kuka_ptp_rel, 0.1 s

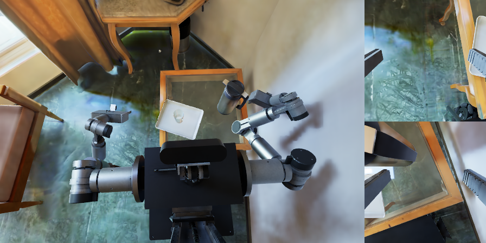R joints 144 -106 -60 -126 -54 143 -36, 342 -378 316, 27 1 -96, -45 -88 -13, 77. L joints -91 -84 108 -146 -5 113 -15, 385 360 232, 50 -15 -85, -16 -98 8, 92. Camera -26 19 1281, 30 0 -95, -5 -100 -2

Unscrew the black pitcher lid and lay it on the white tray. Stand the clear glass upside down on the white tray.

R: PTP_REL {A1 2.26, A2 -0.07, A3 -1.58, A4 3.96, A5 0.32, A6 0.47, A7 -2.34}
R: GRIP(62.5)
L: PTP_REL {A1 8.00, A2 -7.09, A3 -4.55, A4 0.21, A5 -2.39, A6 -10.37, A7 13.03}
